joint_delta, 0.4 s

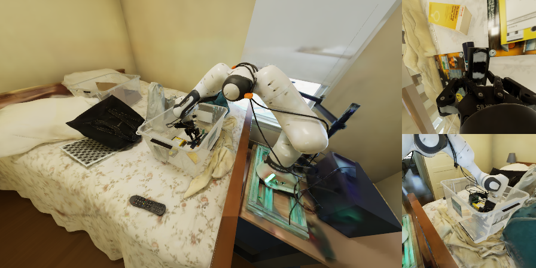R joints 0 54 -13 -87 10 111 82, 559 -107 27, -45 7 -89, 88 -13 -46, 60. Camera 223 556 679, 31 -72 -63, -89 -44 7

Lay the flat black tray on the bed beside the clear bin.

R504494498490499507503459
